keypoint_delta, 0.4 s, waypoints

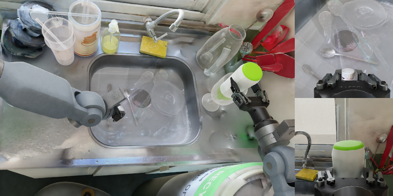R 486 663 345, -12 30 95, 99 1 12, 66. L 143 958 307, 44 85 29, 55 0 -84, 30. Camera 988, 23 91 34, 97 -25 0

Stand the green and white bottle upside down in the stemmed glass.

R498502500514500501484500498 L501505500493501509507501488
